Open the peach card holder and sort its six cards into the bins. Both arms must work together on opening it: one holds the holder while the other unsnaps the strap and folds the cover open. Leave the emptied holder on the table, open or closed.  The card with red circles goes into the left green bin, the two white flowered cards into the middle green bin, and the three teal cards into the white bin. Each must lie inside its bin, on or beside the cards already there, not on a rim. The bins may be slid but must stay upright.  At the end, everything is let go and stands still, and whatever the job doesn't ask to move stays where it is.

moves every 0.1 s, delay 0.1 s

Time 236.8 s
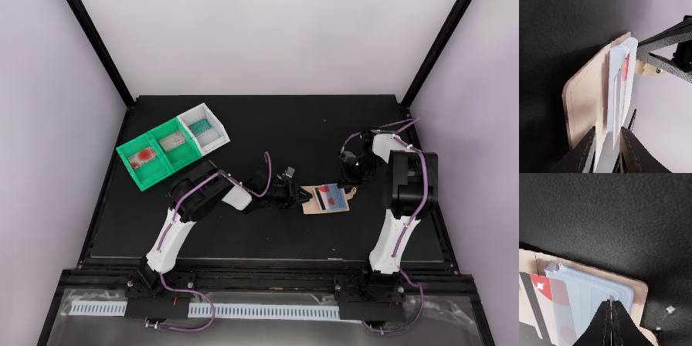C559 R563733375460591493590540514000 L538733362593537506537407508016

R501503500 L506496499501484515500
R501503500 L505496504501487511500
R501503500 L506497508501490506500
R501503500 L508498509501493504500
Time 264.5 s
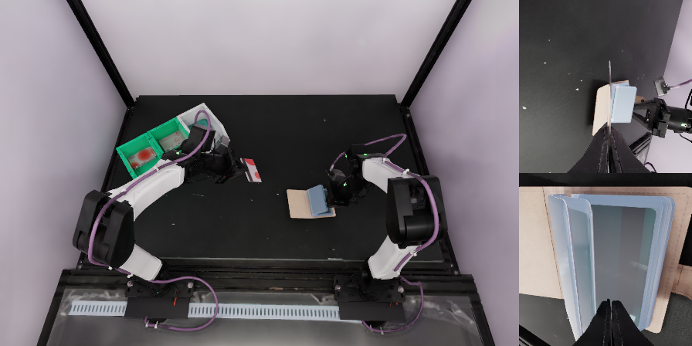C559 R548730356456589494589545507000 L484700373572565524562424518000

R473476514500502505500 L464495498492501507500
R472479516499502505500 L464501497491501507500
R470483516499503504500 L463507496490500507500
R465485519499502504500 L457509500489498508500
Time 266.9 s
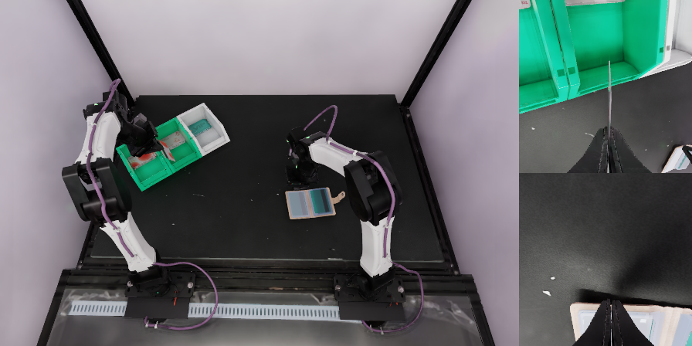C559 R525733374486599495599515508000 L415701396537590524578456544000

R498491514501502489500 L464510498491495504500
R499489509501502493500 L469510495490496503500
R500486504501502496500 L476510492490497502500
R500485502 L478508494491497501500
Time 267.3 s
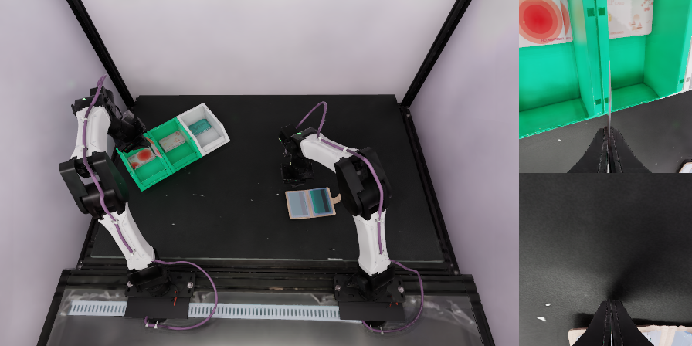C559 R525735377494600496599506508000 L404702399531592524578461548000

R498485503 L480509493491497501500
R497485503 L483509491491497500500
R496485504 L487508491492497500500
R496486504 L489508490492497499500
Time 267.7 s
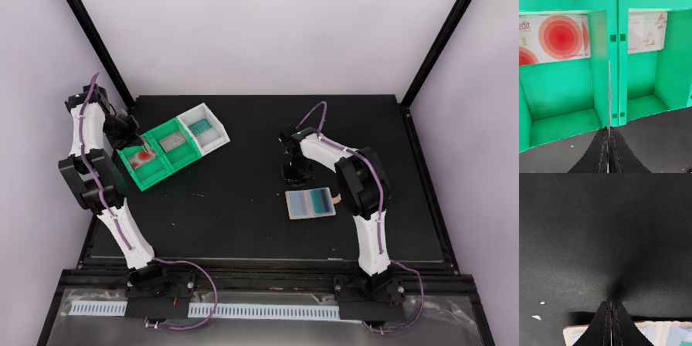C559 R525734378495600496600505507000 L399702401527593523579465551000

R497490502 L490508490492498499500
R499494500 L489507491493498499500
R500496499 L489508491493497499500
R499496501 L492508490493497498500
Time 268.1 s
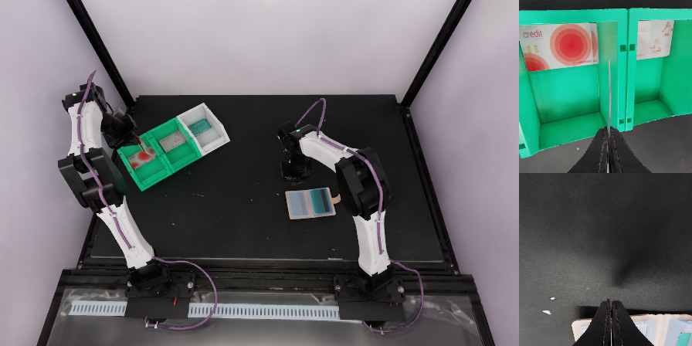C559 R525732378495600496600505507000 L396702402526594522579466552000

R499496502 L495507490493498498500
R499496502 L497507490493498498500
R499497502 L499507490493499498500
R499497502 L499507489493498498500
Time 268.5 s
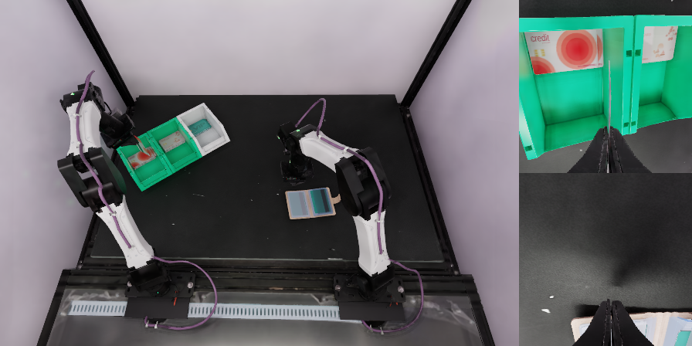C559 R525732378495600496600505507000 L395702402525594522579467552000

R499497502 L500508489493498497500
R499497502 L499507490494498497500
R499497502 L499505493496499498500
R499497501 L500501496
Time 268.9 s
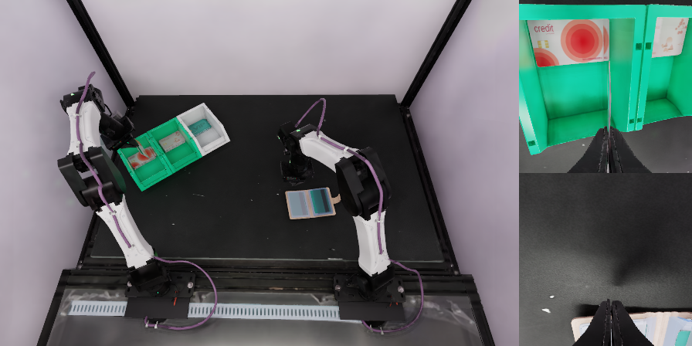C559 R525732378495600496600505507000 L394704400527595517577468555000

R499498501
L501498501
L501498502
L501498502
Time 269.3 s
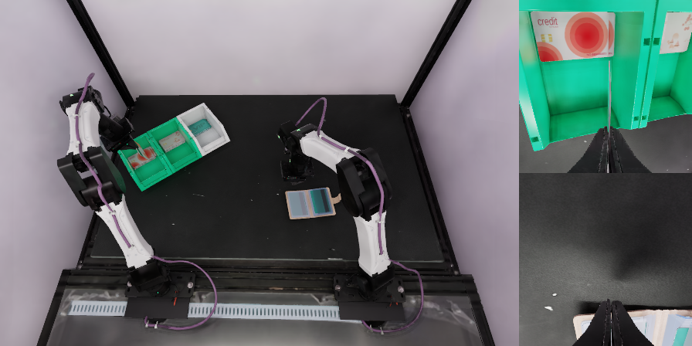C559 R525731378495600497600505507000 L394704399527595516577469555000

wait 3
R500507499500499499500 L499513502
R499513498500498498500 L496527503
R499518496500498497500 L494538504
R500524494499498496500 L493543505
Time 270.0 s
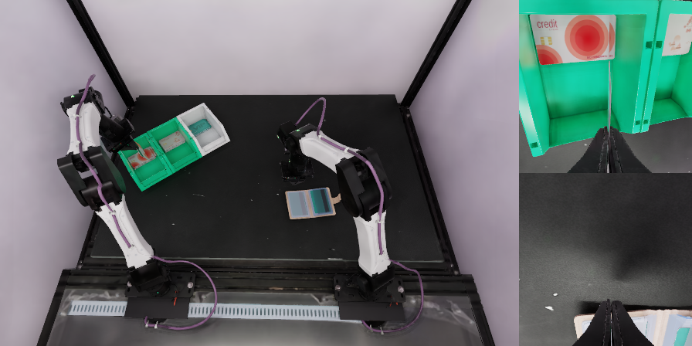C559 R524731378495600498600505508000 L394709399527595515577469556000

R502524488498498496500 L492538507
R506524482497499496500 L493534506
R508522477496500497500 L495531505
R508516478497500498500 L496528503
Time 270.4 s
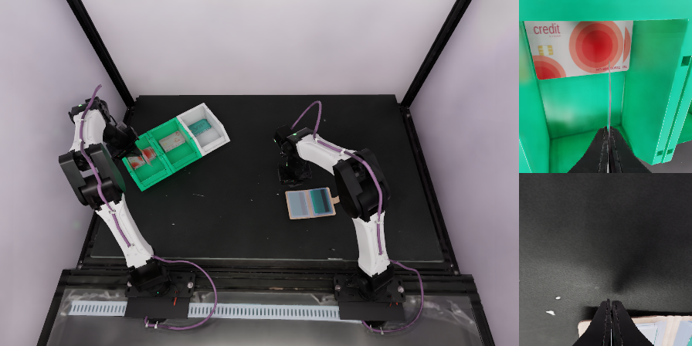C559 R523735375498600497599503510000 L393718400527595516577469556000

R506509485 L496522503
R505505486 L496517502
R505506485 L497512501
R506509483 L498510499
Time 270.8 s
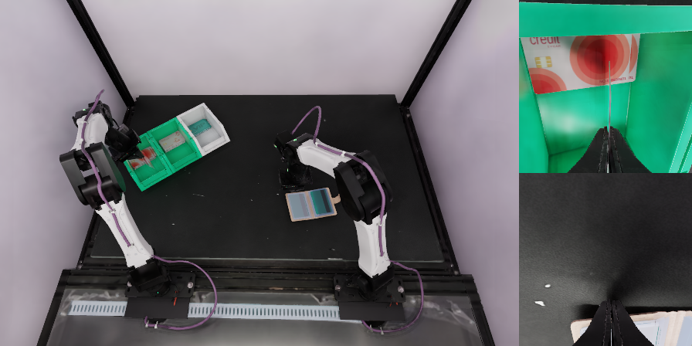C559 R524735372497600498599503511000 L393721401527595517577468555000

R506509483 L498510498
R506509483498502498500 L498510497
R506509483498502498500 L498507498
R506509484498502498500 L499505499
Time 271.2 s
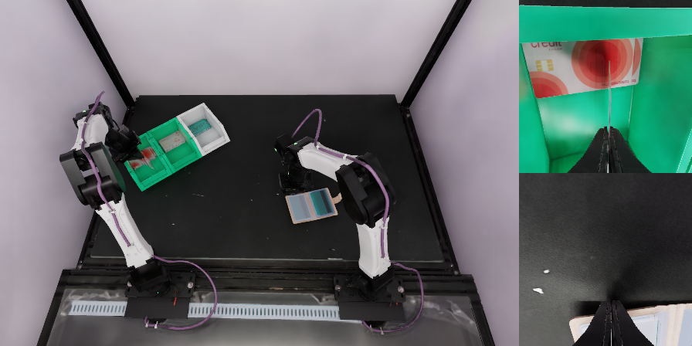C559 R524735369497600498599503511000 L392723400527595517577468555000

R506509487498502498500 L500503500
R506509490498501498500
R507510491498501498500
R507510491498501498500
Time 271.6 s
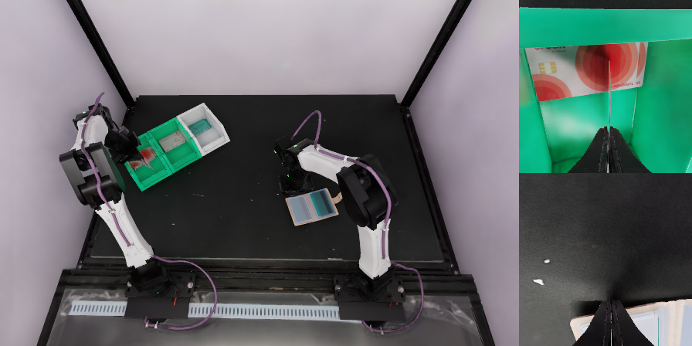C559 R524735368497600499599503511000 L392723400527595517577468555000

R507510491497501498500
R506508492497501498500
R505507494497501499500
R504506494
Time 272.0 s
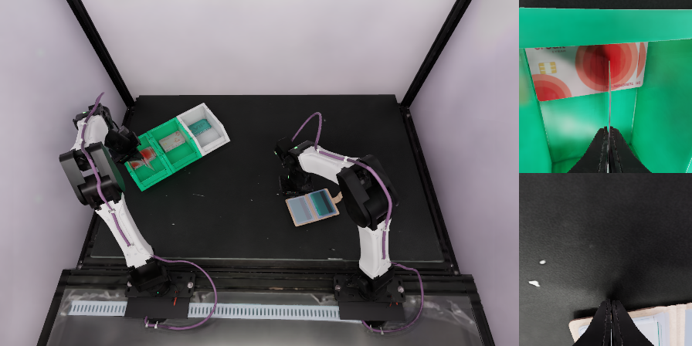C559 R524736368497600499599503510000 L392723400527595517577468555000

R504505495
R503503496
R503503496
R503503496
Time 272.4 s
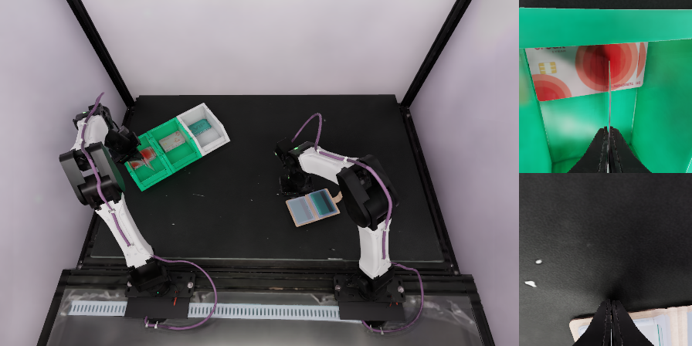C559 R524736367497600499599503510000 L392723400527595517577468555000

R503503496
R503503496
R502503496
R502503495
R502503496
R502503496
R503503496
R503503493498500498490 L501500500500501500516
R503503490 L501500500500501500516
R504503487 L500485499501501498512
R505503484 L499467500503501496500
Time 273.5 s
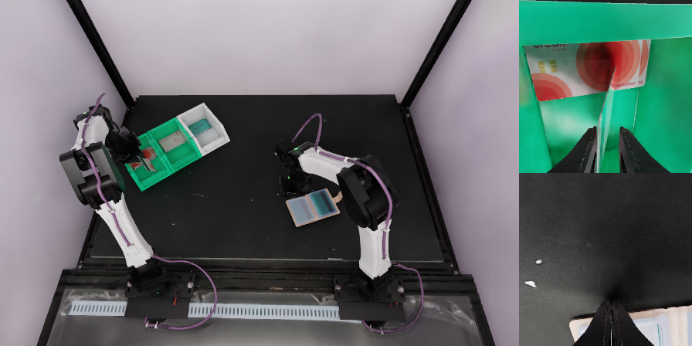C559 R524736367497600500600503509000 L392724400527595516577468555015

R505503484497500498500 L499467501504501497500
R504503485496499497500 L498455501505500496500
R503503487496499497500 L499450498505500496500
R503503488496499497500 L500451498504500496500
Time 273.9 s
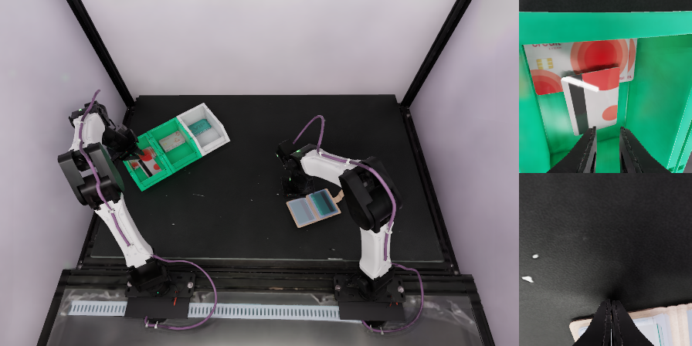C559 R525736367496600501600504508000 L392718400532593517576464554015

R503494488496499499500 L513454494506500495500
R504486489496499502500 L527459487506501493500
R504484490496499502500 L529465485506501494500
R504480494497498504500 L534464486508500495500
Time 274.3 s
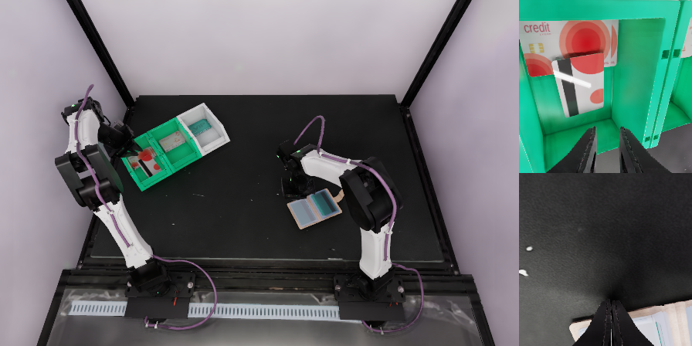C559 R526736363498600496600502508000 L395712398537591519574459554015

R501475505501497507500 L540466488509501495500
R500471512504496510500 L548472489509501495500
R497473516506496510500 L537474496509500496500
R501475518508492512500 L535475498510499497500
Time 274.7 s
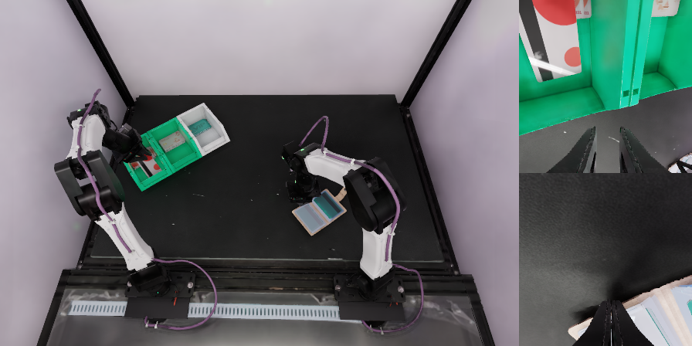C559 R530734359498599488600503508000 L408708391543588519572454551015

R505477519508488513500 L535475497510498496500
R510477519508486515500 L543477492510499496500
R505478521509488514500 L535475496509499496500
R504478521510486514500 L535474498511499496500
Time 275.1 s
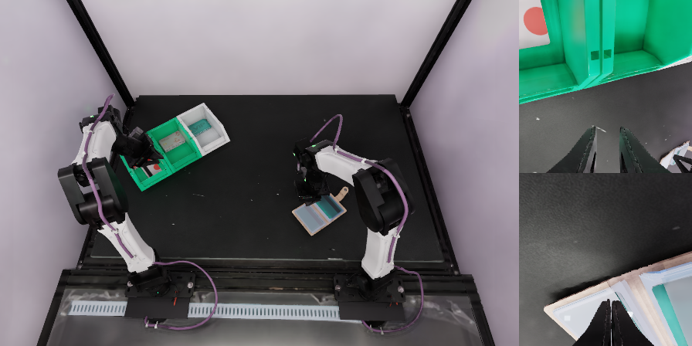C559 R537732358492598484599510514000 L418707387546586521571450550015

R505479520510485514500 L535476498511498496500
R510479520509483515500 L542479492510498495500
R507480521510487513500 L535477497509499496500
R505481521510487513500 L535475499510499495500
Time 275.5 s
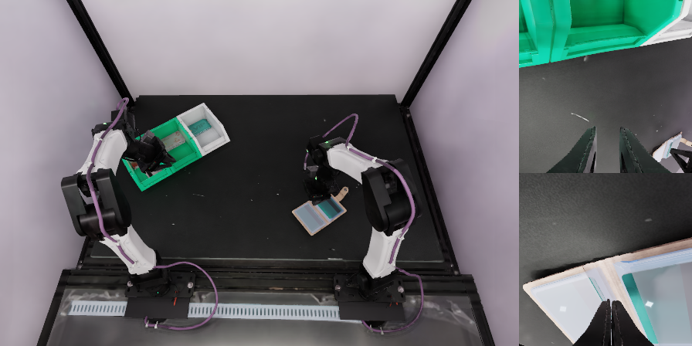C559 R543730358486597481596518522000 L429706383549584524569446548015

R503482521511488513500 L535477499510498494500
R505483521510488513500 L543481492509499494500
R503484522511491511500 L535479495509499495500
R504486523511493510500 L534476498510498494500
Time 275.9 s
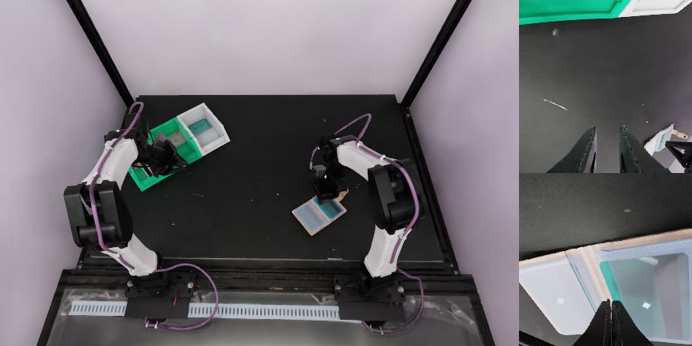C559 R547730358481596478593524529000 L440705379553581526567442545015

R504489524511494510500 L535477498510497494500
R507491524511495510500 L542479494509498493500
R505491524511496509500 L536479496509499494500
R505494524510497508500 L534477499510498493500
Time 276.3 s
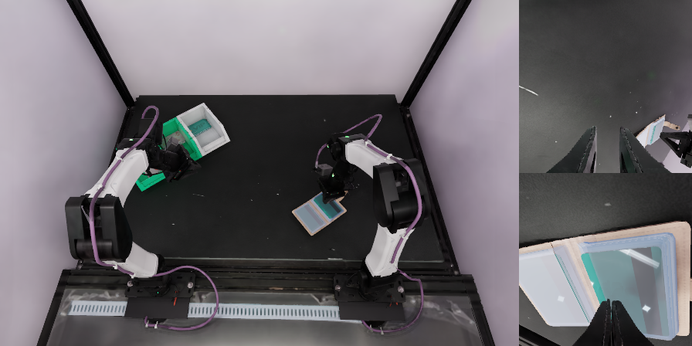C559 R551730359478595478591528530000 L451704375557578528565437543015

R505495524510496508500 L535479499510497493500
R507498525509497509500 L543480494510498492500
R506498524508497508500 L534479497510498494500
R501498523508497506500 L531479500510497494500
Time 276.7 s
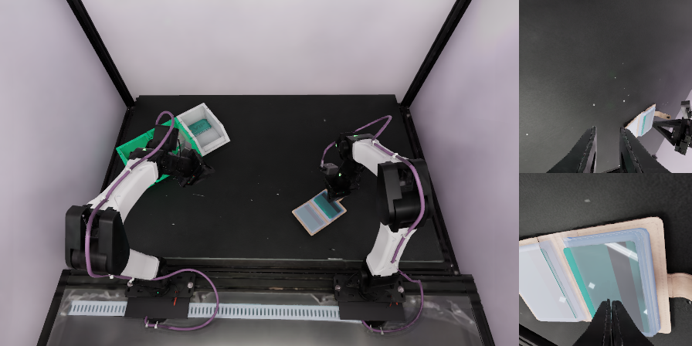C559 R554730359474594478590532530000 L463703370562573528562432540015

R496495522509497505500 L532481502511496494500
R493493523510497505500 L536484499510496494500
R493493523511497505500 L542485495510498494500
R493493523510498505500 L541484499511497494500
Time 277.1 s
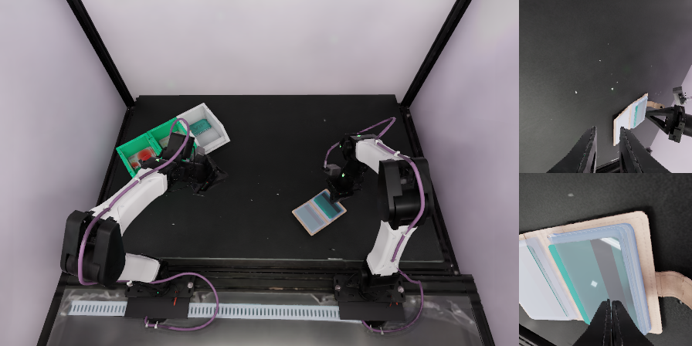C559 R555731359473594477589533531000 L473704366565570528560429538015

R494493523510498504500 L536483502511496494500
R495493522509499503500 L537485502511496494500
R497494519508499502500 L538486502510496493500
R499496513506500501500 L536487503510496493500
